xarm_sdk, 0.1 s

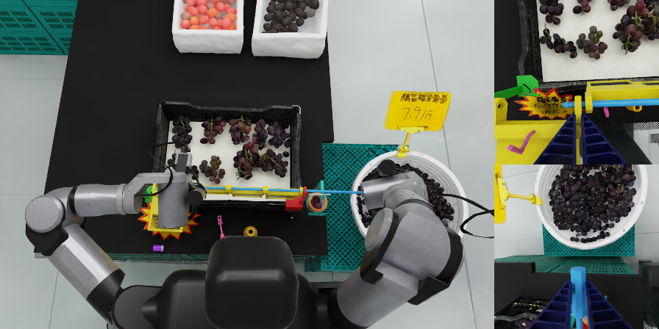R 325 -422 319, 20 -33 -92, -98 3 -22, 17. L 327 155 316, 33 2 -94, -6 -100 -4, 8. Camera 79 -8 1394, 29 -1 -96, 1 -100 2
right.set_servo_cartesian([324.7, -421.6, 318.8, -166.7, -18.5, -95.9])
right.set_gripper_position(139)
left.set_servo_cartesian([327.2, 154.9, 315.7, -177.6, -19.1, -3.9])
left.set_gripper_position(65)

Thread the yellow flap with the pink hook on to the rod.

right.set_servo_cartesian([323.4, -390.7, 315.8, -167.2, -17.9, -95.1])
right.set_gripper_position(0)
left.set_servo_cartesian([325.2, 161.1, 316.4, -177.8, -18.6, -3.9])
left.set_gripper_position(0)
